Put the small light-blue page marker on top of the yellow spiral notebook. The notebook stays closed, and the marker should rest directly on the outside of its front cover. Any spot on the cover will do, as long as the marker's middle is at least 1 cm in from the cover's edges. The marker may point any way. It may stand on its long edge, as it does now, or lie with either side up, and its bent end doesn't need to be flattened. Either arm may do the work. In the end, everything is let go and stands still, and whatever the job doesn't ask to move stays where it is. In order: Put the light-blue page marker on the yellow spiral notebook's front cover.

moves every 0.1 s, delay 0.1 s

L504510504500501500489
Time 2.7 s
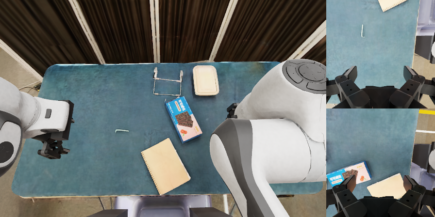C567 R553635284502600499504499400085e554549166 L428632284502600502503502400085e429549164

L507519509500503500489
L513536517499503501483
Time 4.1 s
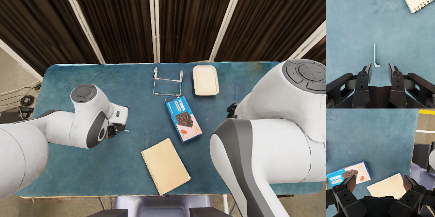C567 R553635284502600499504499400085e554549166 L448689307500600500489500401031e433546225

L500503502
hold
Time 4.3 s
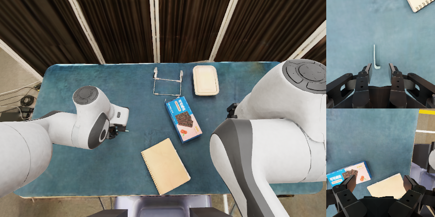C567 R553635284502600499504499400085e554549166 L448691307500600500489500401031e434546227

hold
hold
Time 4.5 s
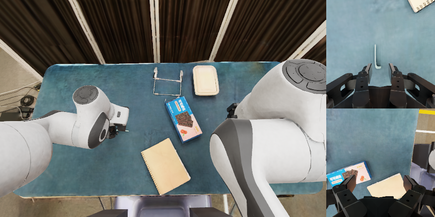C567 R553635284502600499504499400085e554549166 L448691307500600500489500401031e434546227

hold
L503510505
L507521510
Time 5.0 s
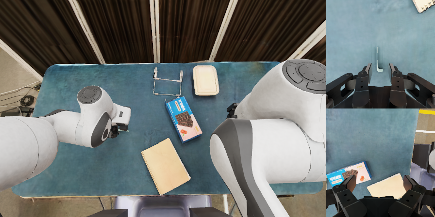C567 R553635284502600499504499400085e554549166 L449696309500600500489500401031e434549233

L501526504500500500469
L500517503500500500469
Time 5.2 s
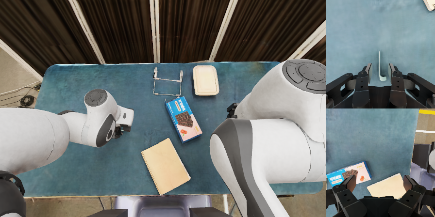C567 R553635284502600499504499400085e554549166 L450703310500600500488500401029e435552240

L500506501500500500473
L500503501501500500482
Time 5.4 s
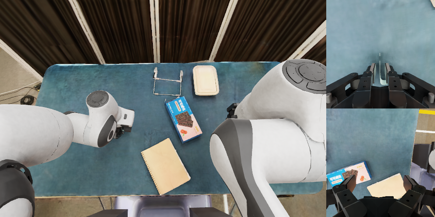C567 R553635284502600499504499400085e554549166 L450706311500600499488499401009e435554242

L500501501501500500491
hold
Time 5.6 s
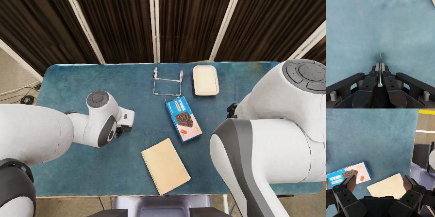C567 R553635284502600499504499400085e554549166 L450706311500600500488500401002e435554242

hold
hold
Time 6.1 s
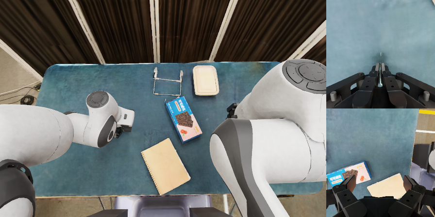C567 R553635284502600499504499400085e554549166 L450702311500600501488501401002e435552239

L500460498
L500479498
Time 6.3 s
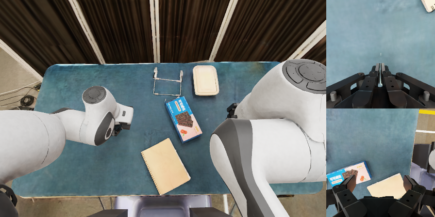C567 R553635284502600499504499400085e554549166 L450696311499600501489501401002e435549234

L500495498
L501505499
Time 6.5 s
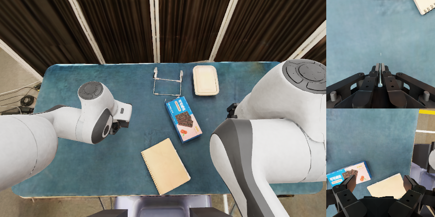C567 R553635284502600499504499400085e554549166 L450692311499600500489500401002e434548230

hold
hold
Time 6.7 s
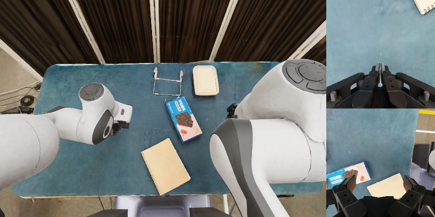C567 R553635284502600499504499400085e554549166 L450693311499600500488500401002e434548231

hold
hold
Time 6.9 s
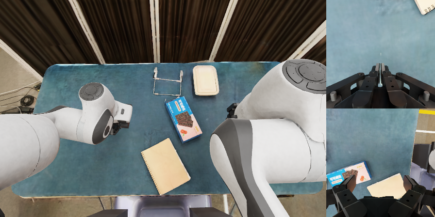C567 R553635284502600499504499400085e554549166 L450693311500600500489500401002e434548231

hold
hold
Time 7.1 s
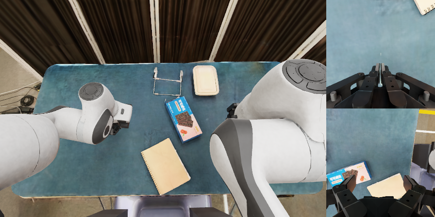C567 R553635284502600499504499400085e554549166 L450693311500600500488500401002e434548231

L509500492
L518500486
L534500474
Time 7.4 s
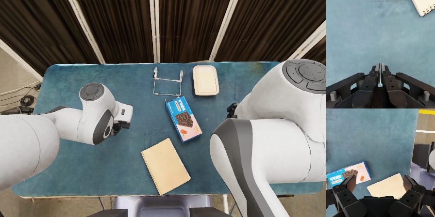C567 R553635284502600499504499400085e554549166 L453693308500600500488500401002e435547230

L543500469
L549500463
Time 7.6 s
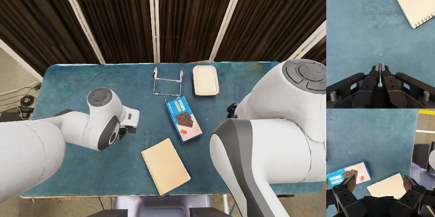C567 R553635284502600499504499400085e554549166 L462693302500600500488500401002e437547227

L549500462
L549500463
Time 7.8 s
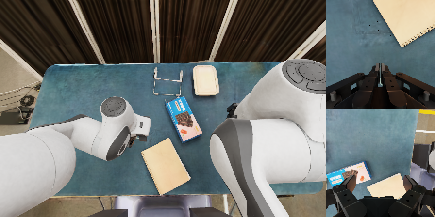C567 R553635284502600499504499400085e554549166 L473692294500600500488500401002e439546224

L549500463
L549501464
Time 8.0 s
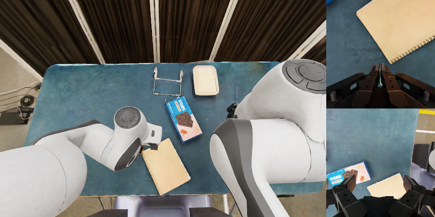C567 R553635284502600499504499400085e554549166 L480692288500600500488500401002e441545222

L547501464
L540508470
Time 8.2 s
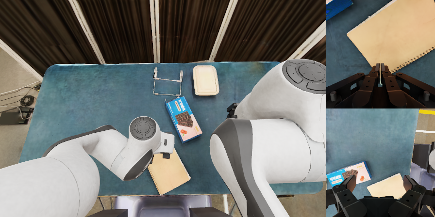C567 R553635284502600499504499400085e554549166 L493693279500600500488500401002e444545219

L534515475
L521524486
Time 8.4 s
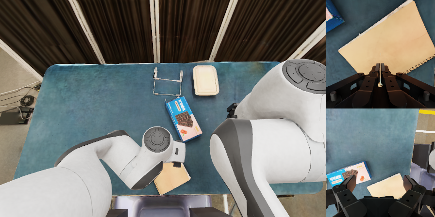C567 R553635284502600499504499400085e554549166 L499694274500600500488500401002e446546220

L513526493
L504520500
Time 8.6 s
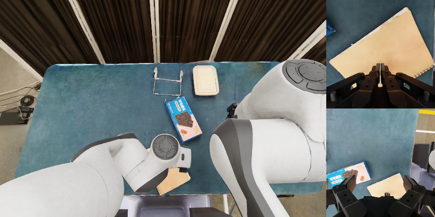C567 R553635284502600499504499400085e554549166 L503700271500600500488500401002e449548225

L502514501
L501506501
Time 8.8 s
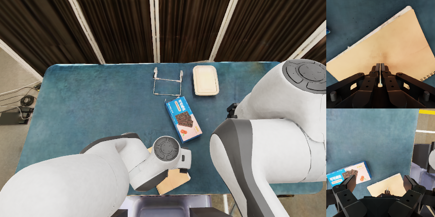C567 R553635284502600499504499400085e554549166 L503703271500600500488500401002e451550228

L501502501
hold
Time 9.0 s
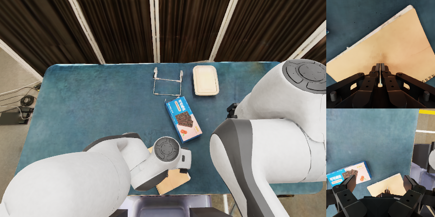C567 R553635284502600499504499400085e554549166 L503704271500600500488500401002e451550229

hold
hold
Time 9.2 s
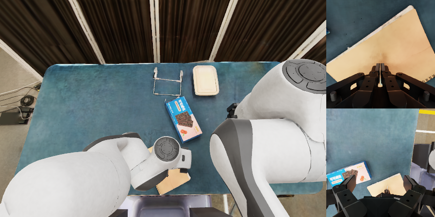C567 R553635284502600499504499400085e554549166 L504703271500600500488500401002e451550229

hold
L500501500500500500522
L500500500500500500522
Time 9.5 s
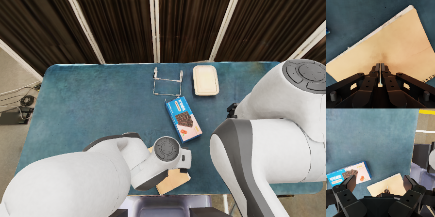C567 R553635284502600499504499400085e554549166 L503704271500600500488500401005e451550229

L500500500500500500519
L500499500500500500510
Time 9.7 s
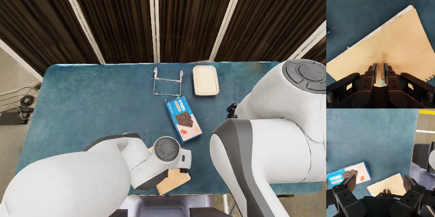C567 R553635284502600499504499400085e554549166 L503704271500600500488500401023e451550229

L500488500
L500476500
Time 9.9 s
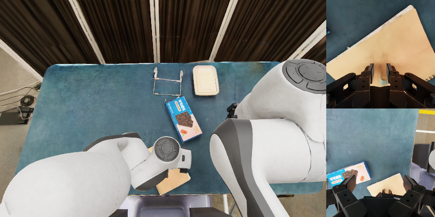C567 R553635284502600499504499400085e554549166 L504703271500600500489500401024e450549227

L499461499
L498454498
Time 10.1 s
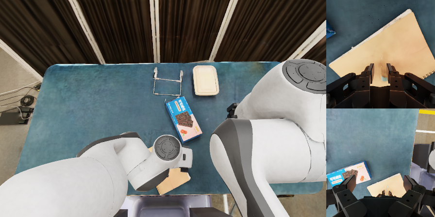C567 R553635284502600499504499400085e554549166 L504695272500600501489501401024e448546221

L499461497
L499469498
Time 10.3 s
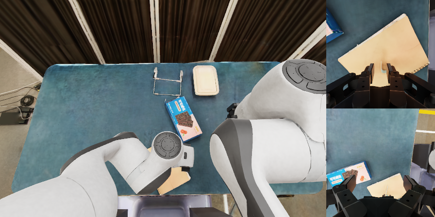C567 R553635284502600499504499400085e554549166 L504686272500600501489501401024e444544213

L499487498
L500496499
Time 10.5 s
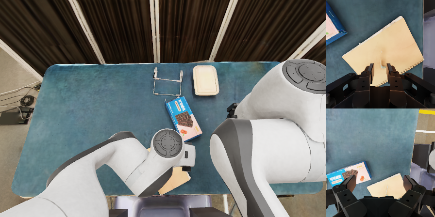C567 R553635284502600499504499400085e554549166 L504682271500600501489501401024e443543209

hold
hold
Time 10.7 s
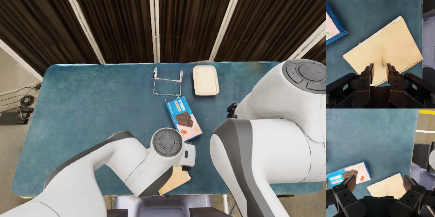C567 R553635284502600499504499400085e554549166 L504683271499600500489500401024e442543209

hold
hold
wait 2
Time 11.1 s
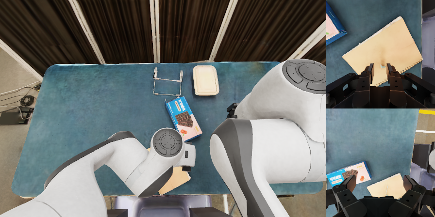C567 R553635284502600499504499400085e554549166 L504682271500600500488500401024e443543209

hold
hold
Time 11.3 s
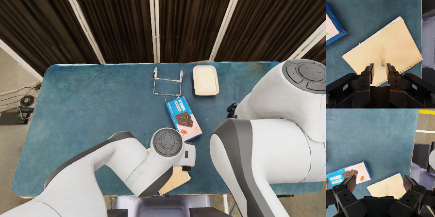C567 R553635284502600499504499400085e554549166 L504682271500600500488500401024e443543209

hold
hold
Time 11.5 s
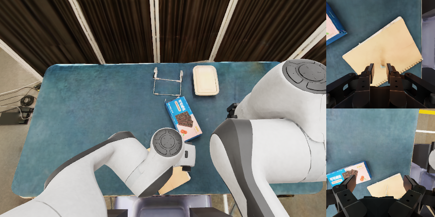C567 R553635284502600499504499400085e554549166 L504682271500600500488500401024e443543209

hold
hold
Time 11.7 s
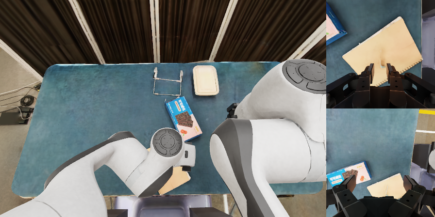C567 R553635284502600499504499400085e554549166 L504682271500600500488500401024e443543209

hold
hold
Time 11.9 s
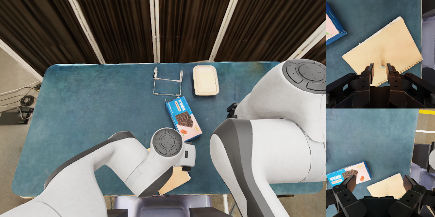C567 R553635284502600499504499400085e554549166 L504682271500600500488500401024e443543209

done
